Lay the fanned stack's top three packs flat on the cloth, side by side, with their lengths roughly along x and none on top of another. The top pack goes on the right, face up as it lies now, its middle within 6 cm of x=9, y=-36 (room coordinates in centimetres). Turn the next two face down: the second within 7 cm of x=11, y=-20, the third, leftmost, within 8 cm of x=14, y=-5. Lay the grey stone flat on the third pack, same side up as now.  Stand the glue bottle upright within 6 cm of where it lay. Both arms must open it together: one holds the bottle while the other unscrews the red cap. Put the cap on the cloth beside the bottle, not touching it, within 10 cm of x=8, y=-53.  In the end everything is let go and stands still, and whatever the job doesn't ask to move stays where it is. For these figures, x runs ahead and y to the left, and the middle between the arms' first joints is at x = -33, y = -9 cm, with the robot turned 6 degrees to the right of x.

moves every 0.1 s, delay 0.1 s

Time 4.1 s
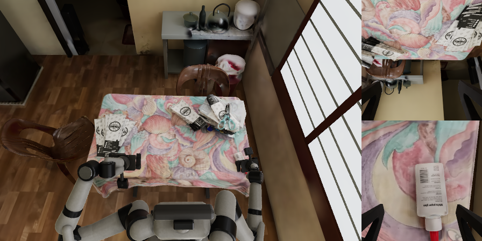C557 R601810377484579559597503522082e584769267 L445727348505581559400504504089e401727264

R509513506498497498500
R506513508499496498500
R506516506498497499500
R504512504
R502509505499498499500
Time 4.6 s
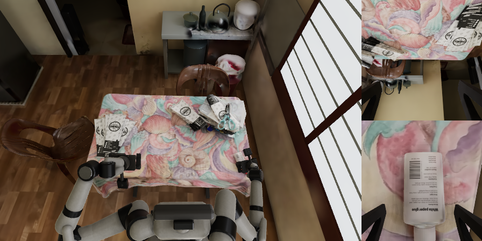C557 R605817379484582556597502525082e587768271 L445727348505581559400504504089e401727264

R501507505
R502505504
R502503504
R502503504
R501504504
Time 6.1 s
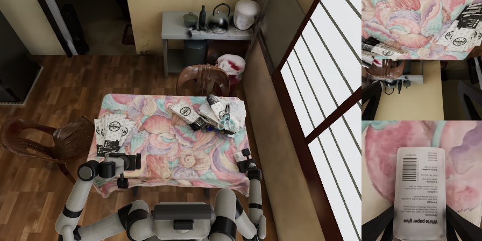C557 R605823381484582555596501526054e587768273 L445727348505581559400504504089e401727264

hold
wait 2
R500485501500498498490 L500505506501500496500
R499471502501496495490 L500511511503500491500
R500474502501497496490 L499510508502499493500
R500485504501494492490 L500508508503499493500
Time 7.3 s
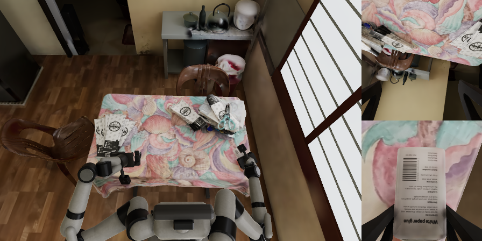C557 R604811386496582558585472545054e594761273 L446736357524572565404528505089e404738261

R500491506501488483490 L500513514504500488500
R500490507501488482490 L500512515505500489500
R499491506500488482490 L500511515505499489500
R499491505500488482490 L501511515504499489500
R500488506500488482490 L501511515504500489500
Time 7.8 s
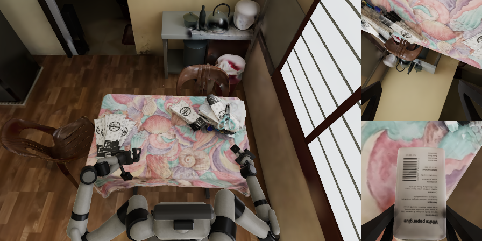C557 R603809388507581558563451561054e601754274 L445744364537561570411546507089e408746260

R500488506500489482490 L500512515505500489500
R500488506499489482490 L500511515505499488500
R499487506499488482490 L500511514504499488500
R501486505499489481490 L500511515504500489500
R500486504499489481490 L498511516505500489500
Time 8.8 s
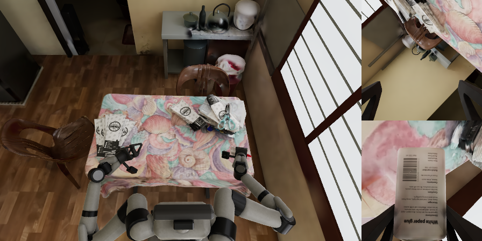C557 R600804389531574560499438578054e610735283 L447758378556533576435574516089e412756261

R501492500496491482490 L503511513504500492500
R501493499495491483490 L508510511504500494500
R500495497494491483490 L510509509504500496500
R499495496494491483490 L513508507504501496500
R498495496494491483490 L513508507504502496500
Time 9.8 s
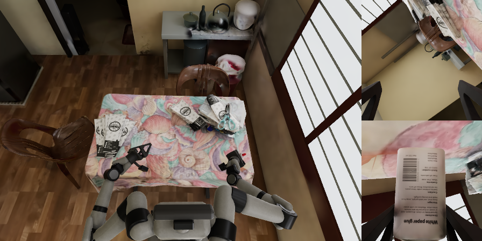C557 R596804382551565557444475579054e611731286 L461770385562518576444578527089e414759266

R501492496492493482490 L528505500504502503500
R499496494493494485490 L528503498504502504500
R499499494494496489490 L524503499504502505500
R499499495495497491490 L519502500503502504500
R500498498498499495490 L510500501
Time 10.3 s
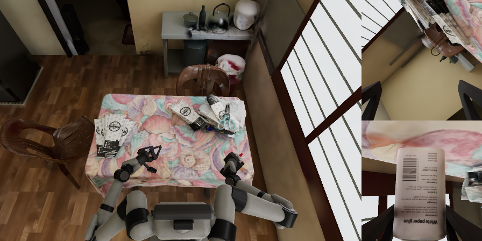C557 R596803380560558555433499574054e610730287 L473773384565519574441573533089e415761268

R501500501 L508498500502500502500e504504501
R501502501500500499490e498499504 L510500500
R500504500e498499505 L512501499501501502500
R502501502 L509501500
R502496507 L506498501
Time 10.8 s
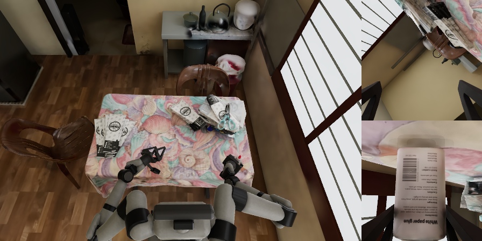C557 R595806378560559554432502573054e610730288 L478774383565520573439571535089e416762269

R502497505502500499490 L507499500501500501500
R502499504 L506500500502500502500
R501500503 L507499500
R500500503 L506499501
R501500502 L504498501
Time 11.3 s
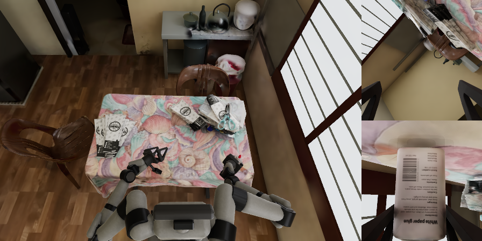C557 R596806379561558554432502574054e610731288 L481774383565520573438570536089e417762269

L501498502e497497502
L500498501e497497502
R500498502
R500498502
R500498501
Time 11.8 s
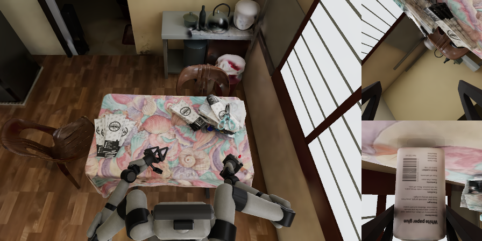C557 R596806379561557555432502574054e609732288 L481774383565519574438569537089e416762269

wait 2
R501501501
R500503501
R500504500
R499504499
R500505499
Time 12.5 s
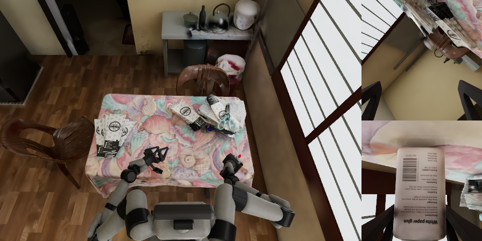C557 R596807380561557555432501574054e609732288 L481774383565519574438569537089e416762269

R500506499
R500506499
R499505499
R499507497
R500500500500500500490
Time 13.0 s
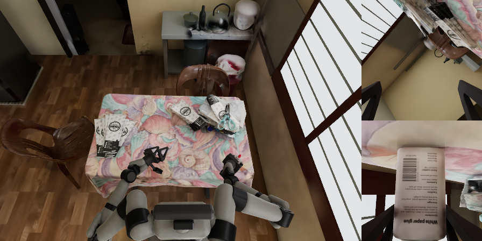C557 R596807381561556556432500574054e609734288 L481774383565519574438569537089e416762269

R500500500
hold
hold
R500501499500500500532
R500501499500500500532
R500501499500500500524
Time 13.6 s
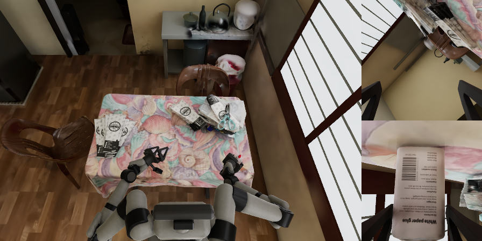C557 R596807381561556556432500574081e609734288 L481774383565519574438569537089e416762269

hold
hold
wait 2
R497489497499501501505
R494477495499502501505
R497473496497508504500
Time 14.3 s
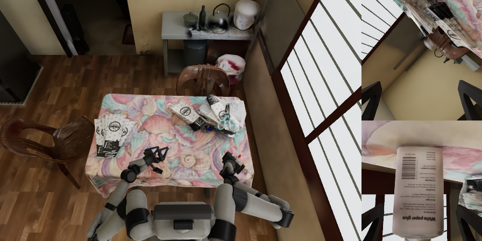C557 R594804380560557556432500573089e609732288 L481774383565519574438569537089e416762270

R503477498495513506500
R504482500495513507500 L514502497501502504500
R503483502496511506500 L527504493503503507500
R503486500496511506500 L533503491505504508500
R502487500496511506500e499485511 L531503493505503508500
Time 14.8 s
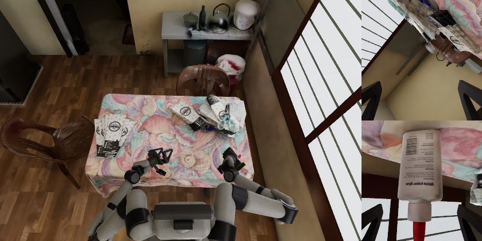C557 R594797378562568539447501585089e610725291 L490776380566523571435564540089e417763271

R501486501497511506500e499484512 L531502493504502508500e502500510
R502483503498511506500 L531501494505502508500e500498512
R502484503498511506500 L531501494505503508500
R501487500497511507500 L531503493505503508500
R501488500497511507500 L531503494505503508500
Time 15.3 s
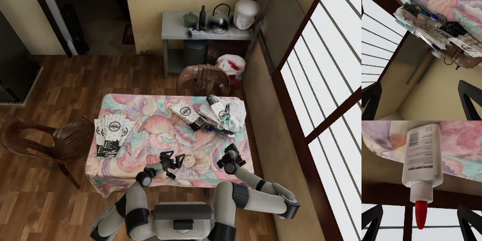C557 R594792378559577524461500592089e610719295 L507778375567527570429552548089e418762277

R501487501497511507500 L532504493504503508500e501496521
R501487501498511507500e498483509 L531505495504503509500e495487530
R501488500498511507500e498481509 L529504496506503509500
R501485503499511507500 L528504497506502509500
R500483506501511508500 L527504498506503510500
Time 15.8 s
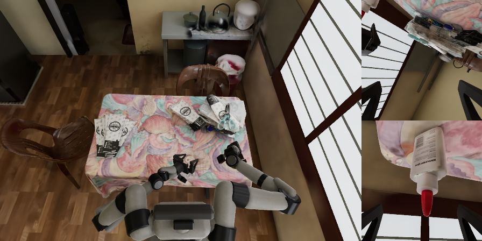C557 R594787378552585511478501598089e610714298 L525781369568532567427543554089e419757290

R501487502499511508500 L527500501507503510500
R501490498498510507500 L531498500507503509500e514478544
R502490499499511507500e498484505 L534498497507504508500e519485539
R501490499499511507500e497482506 L533499498507504508500
R502488504501510507500 L535500495505503507500
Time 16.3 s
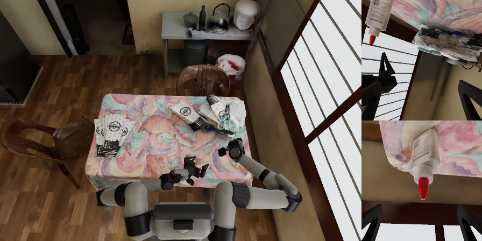C557 R595784377541591500496502600089e609711299 L540784367565537566424526560089e424747310

R499488506502510508500 L537502492505504508500
R500494503501511508485 L537503492505504508500e530497525
R501498501501511508485 L537502493506504508500
R500498502501510508492e498492503 L537502493505504508500
R500499502501510508500e498491502 L538503492504504507500
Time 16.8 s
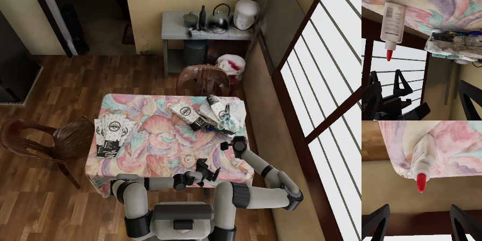C557 R595781379528596496513501599073e609707300 L557786363563542565425512565089e438747321

R500497503502512509500 L538504492504504507500e538493522
R499495505503512509500 L539505493504504507500e540488523
R501496503504514510500 L537504503504504506500
R501501500503516511500 L535505511504502503500
R503502498501510507500 L520505509
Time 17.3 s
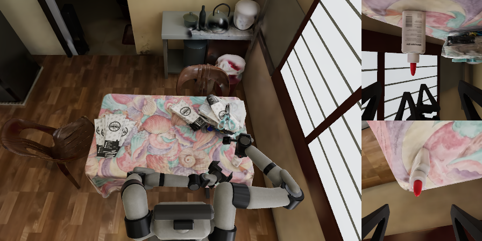C557 R593780380510599497534500594073e609706301 L574791362562545564428500570089e454746328

R503502498502509506500 L516505511e520488510
R501501499503510507500 L516507512e521485511
R503500499502511506500 L515507515
R501501499501506504500 L512500507
R502501499500503502500 L510501505e513489506
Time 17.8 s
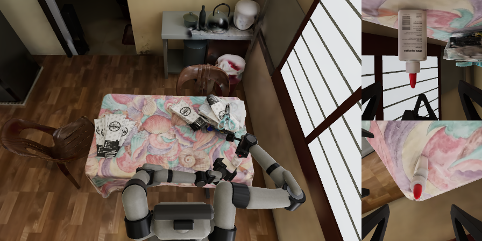C557 R594781381500600500546500589073e610705299 L579794367562545565428499569089e463743331

R502500498 L509503507e515485508
L509502508
L509499507
L508501504
L506502504e512489504
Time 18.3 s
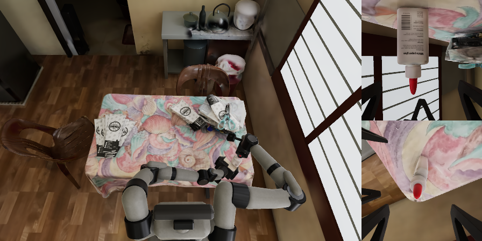C557 R594781380499600500547501588073e610705299 L582796370562545565428499569089e468739333

L506502503e512486505
L507500503
L507498505
L505499502
L502500501
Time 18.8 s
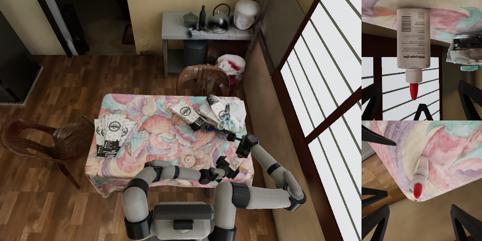C557 R594781380499600500547501588073e610705299 L584797371562545564428499569089e472737334

L502498501
L502498501
L502499500
L502499500
L502499501
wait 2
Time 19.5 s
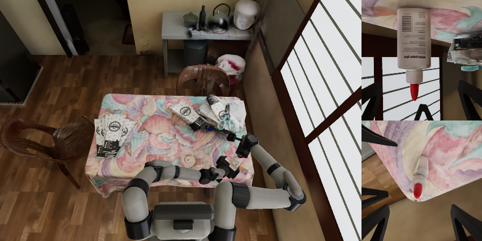C557 R594781380499600500547501588073e610705299 L584797371562545564428499570089e473737334

hold
hold
R500510498500500500467 L511507507500501501493
R500520495500500500467 L521515514500502500493
R499519495500500500480 L519511509
R498510498 L518508505499502499500e525498495
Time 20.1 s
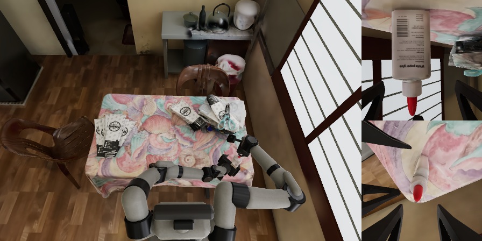C557 R595786379499600499548501588038e610706299 L589802376562546563429499571082e479738333

R498502501 L519507507e527495494
R499500502 L514507507
R499506502 L513504504
R499510502 L512505503
R499513501 L510505505
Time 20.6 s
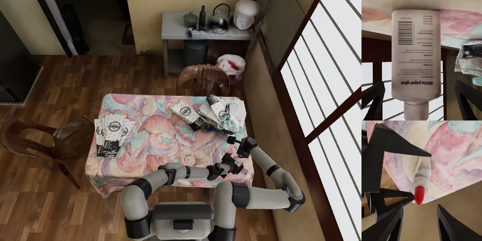C557 R596787379500600499549501587040e610708299 L595805380563546562430499572082e489738330

R496510500 L507502502
R497508501 L505499499500501499461
R498507502 L502498499500501500461e505494500
R498508502 L500499501501500500474e504494500
R498509501 L500500500501500500489
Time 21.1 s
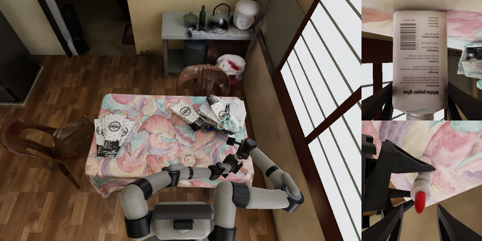C557 R595791378499600499549501587040e610710299 L597806380564546562431500572055e492738329

R498508502 L500500500500500500489
R498508502 L500500500501500500489
R497506502
R497504501
R498502501
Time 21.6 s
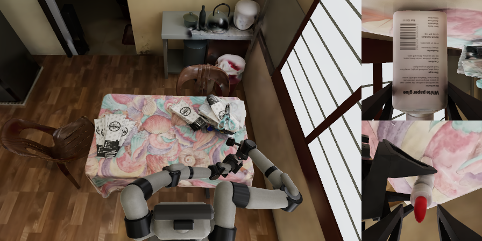C557 R595793378499600499549501587040e610711300 L597806381564545562430500572055e493737329

R498501502
R498501502
R498501502
R498501501
hold
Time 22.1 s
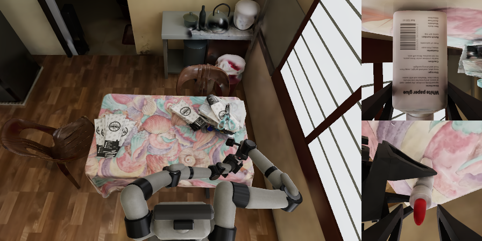C557 R595793378499600499549501587040e610712300 L597805381564545562431499572055e493737329

hold
hold
R497500501500499500486
R495500503500499500486
R495500502500500500467
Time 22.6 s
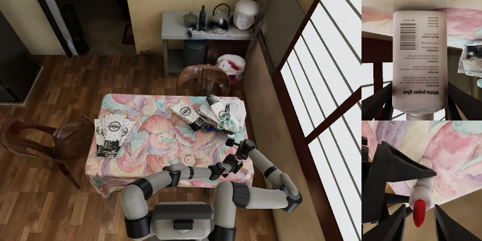C557 R594794379500600500548500588024e610712300 L597805381564545562431499572055e493737328

R497499501500501500476
R500498500499501500487
R501498499499501500487
R500497500499501500487
R500497499499482501490
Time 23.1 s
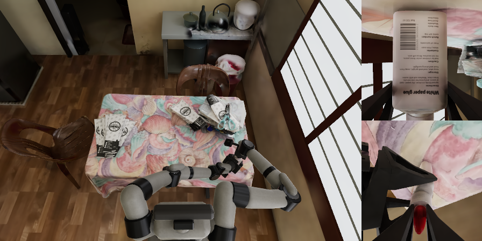C557 R594794379500600500547500588014e610712300 L597805381564545562430499572055e493737328

R500498499499462501490
R502498498500453500490
R503499496499454499490
R503499498499454499490
R503499498500454499490
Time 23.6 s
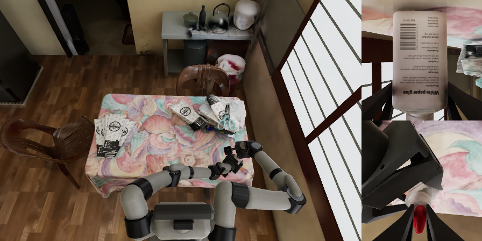C557 R593794379500600499473501596014e610709298 L597805381564545563430499571055e493737328

R501500499500454500490
R500500500500454501490e498524508
R499500502500455501490
R500502502500455500490
R499500502500474500490
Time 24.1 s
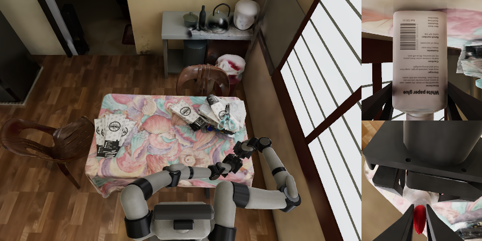C557 R594794378500600499410501544014e610716300 L596806381564545562430499572055e493737329

R499496503501493500490
R500490503
R501485502
R500478503
R500474503
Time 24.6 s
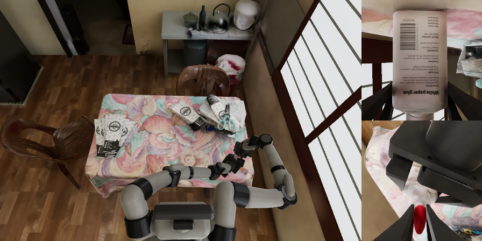C557 R594790379500600499408500538014e609717302 L596806381564545563430499572055e493737329

R500482503
R503493500
R502500498
R502501498
R502501498
R502501498
R501501499
hold
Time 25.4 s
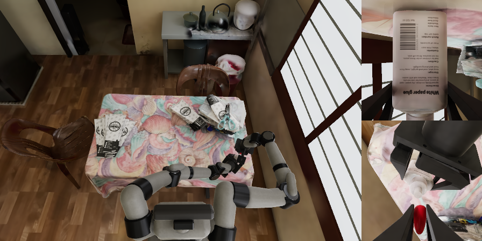C557 R594785380500600501408500538014e609714302 L596806381564545562430499572055e493737329

hold
hold
hold
L500500500500500500532
L500500500500500500532
L500500500500500500524
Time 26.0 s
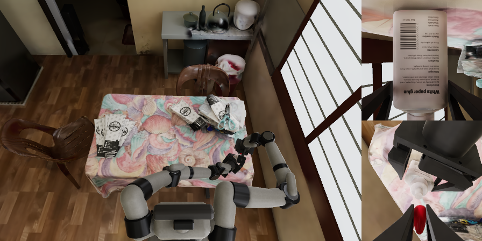C557 R594785380500600500408500538014e609714302 L597805381564545562430499572080e492737329

L499501501500500500506
hold
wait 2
R504501506500507500490 L490494492
R507502512500514500490 L482488484
R509502514500515500490 L470487487
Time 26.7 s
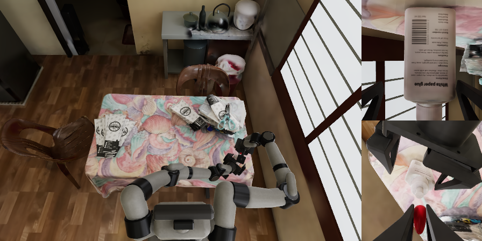C557 R596786381501600499412501547014e609714303 L597802375566544560432502573085e488736331

R505500515501513501490 L460492495
R504498513501510500490 L464496498500498502500
R504498512501509500490 L466494498
R504498512501510500490 L464492497
R505499513501511500490 L462491495
